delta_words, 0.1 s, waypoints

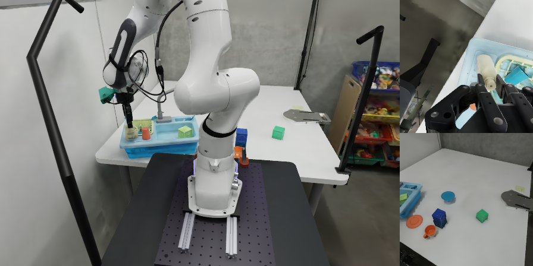R -324 543 1021, 1 100 0, -38 1 93, 24. Camera 725, 0 50 87, 100 0 0

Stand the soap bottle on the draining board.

R left 3 down 5 away 3 tipaway 0 open 24
